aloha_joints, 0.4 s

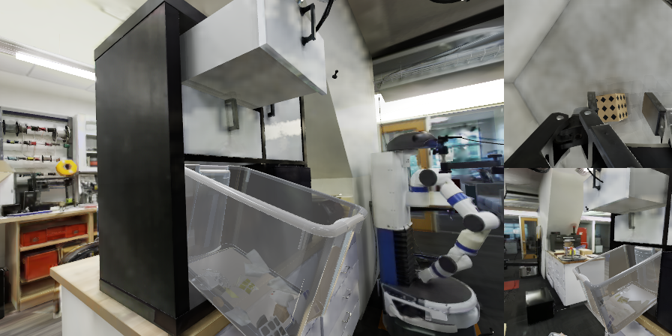R joints 16 13 -20 -60 12 111 -131, 727 25 630, 61 9 -78, -60 -59 -54, 48. Camera 376 521 337, 57 -82 4, -82 -57 -5
[0.281, 0.229, -0.352, -1.050, 0.207, 1.930, -2.291, 0.54]

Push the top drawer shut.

[0.283, 0.219, -0.353, -1.063, 0.207, 1.933, -2.291, 0.53]
